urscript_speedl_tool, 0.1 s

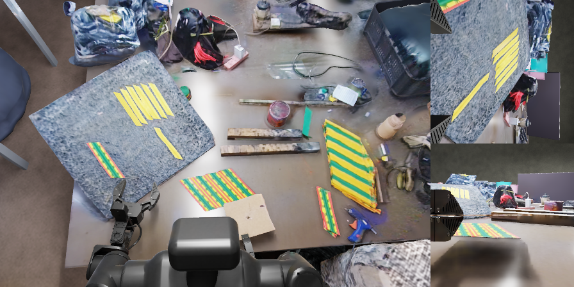R 112 1216 171, -23 17 96, 7 99 -16, 2. L -282 1163 383, 9 28 96, 100 0 -10, 108. Camera 1301, 0 91 42, 100 0 0

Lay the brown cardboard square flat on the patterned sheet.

speedl(in_tool([-0.046, -0.046, 0.127, -0.19, -0.25, -0.04]), a=5) # right
rq_move(255) # right
speedl(in_tool([0.000, 0.000, 0.000, 0.00, 0.00, 0.00]), a=5) # left
rq_move(0) # left
